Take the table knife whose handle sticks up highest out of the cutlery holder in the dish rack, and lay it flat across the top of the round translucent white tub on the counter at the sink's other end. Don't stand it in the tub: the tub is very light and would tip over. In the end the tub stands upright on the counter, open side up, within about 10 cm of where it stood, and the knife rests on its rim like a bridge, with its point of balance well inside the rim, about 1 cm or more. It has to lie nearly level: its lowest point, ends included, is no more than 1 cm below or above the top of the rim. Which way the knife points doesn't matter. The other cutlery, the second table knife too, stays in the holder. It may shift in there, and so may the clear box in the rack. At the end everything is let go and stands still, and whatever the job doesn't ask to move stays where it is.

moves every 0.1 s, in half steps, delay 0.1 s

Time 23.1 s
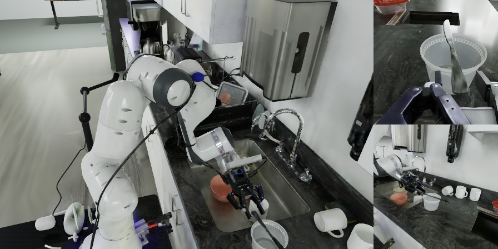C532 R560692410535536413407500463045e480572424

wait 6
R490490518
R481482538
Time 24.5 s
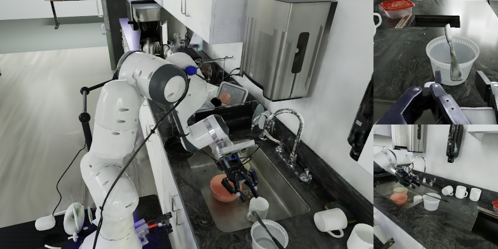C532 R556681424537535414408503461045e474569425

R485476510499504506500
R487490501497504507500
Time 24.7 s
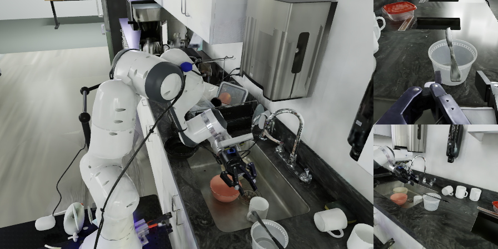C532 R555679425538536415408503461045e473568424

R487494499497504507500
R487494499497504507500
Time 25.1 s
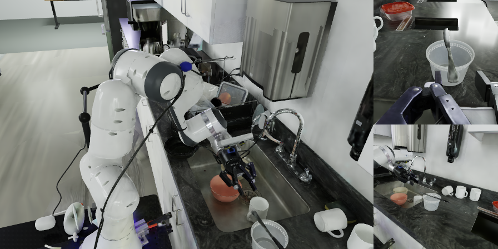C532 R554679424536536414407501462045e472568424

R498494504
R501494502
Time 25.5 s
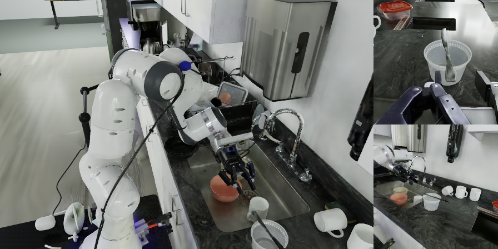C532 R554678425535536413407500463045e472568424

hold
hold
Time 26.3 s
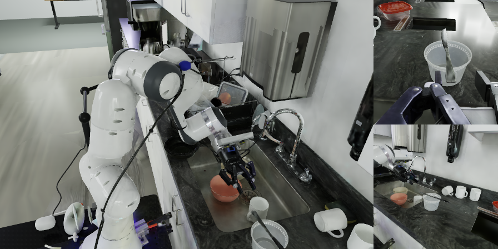C532 R554678425535536413407500463045e472568424

hold
hold
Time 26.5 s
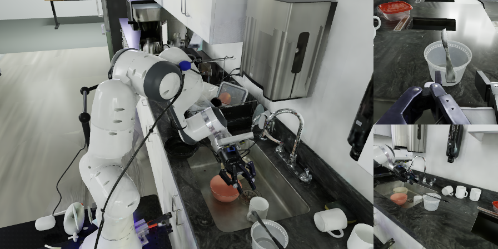C532 R554678425535536413407500463045e472568424

hold
hold
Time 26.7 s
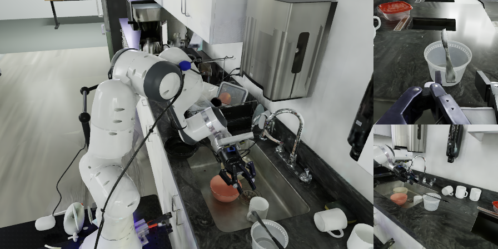C532 R554678425535536413407500463045e472568424

done
